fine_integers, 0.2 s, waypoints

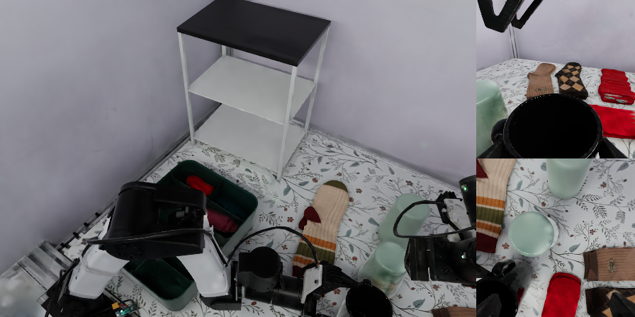R 362 -134 199, 32 17 -93, 47 -88 0, 95. L 264 -44 104, 38 -93 -2, -93 -38 0, 76. Camera -49 -8 755, 56 38 -73, 56 -83 0
36210,-13398,19891,-29122,-7238,-5403,9477,26422,-4362,10418,15011,-10128,14805,7562

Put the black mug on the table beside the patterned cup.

31549,-14620,19343,-30036,-6931,-3153,9500,25704,-3863,10802,14927,-10149,14733,9184
